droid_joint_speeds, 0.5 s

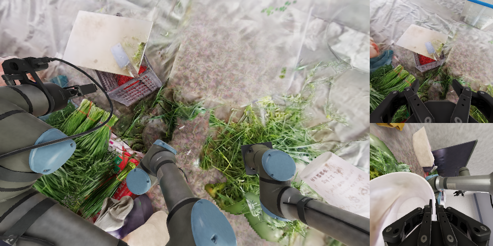R joints -189 -113 -87 -143 92 95, -175 -582 448, 17 95 -27, 13 25 96, 9. L joints -45 -54 -111 -84 72 40, 373 365 615, 48 2 -87, 1 -100 -1, 88. Camera 142 -17 1049, 13 11 -99, -14 -98 -13

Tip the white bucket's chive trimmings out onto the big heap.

[0.55, 0.48, -0.47, 0.50, -0.61, -0.25, 1.00, 0.00, 0.00, 0.00, 0.00, 0.00, 0.00, 0.00]
